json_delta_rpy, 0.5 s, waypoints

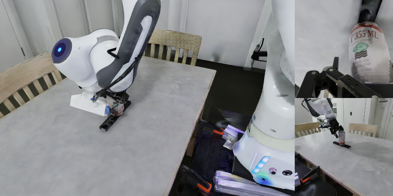R 531 -28 89, 0 -57 -82, 100 1 -1, 88. Camera 144 493 558, 34 -73 -59, -90 -43 0

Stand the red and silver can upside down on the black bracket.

{"arm": {"position": {"x": 3.6, "y": 18.5, "z": 34.1}, "rotation": {"roll": -0.3, "pitch": -0.4, "yaw": -0.3}}}
